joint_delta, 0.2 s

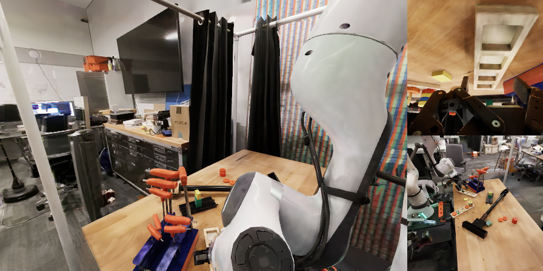R joints 4 3 36 -154 -77 135 145, 377 170 40, 51 -41 -75, 61 79 -2, 66. Camera 140 457 474, 68 -69 -24, -71 -70 -2

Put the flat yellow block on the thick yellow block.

R456377427435651678207501
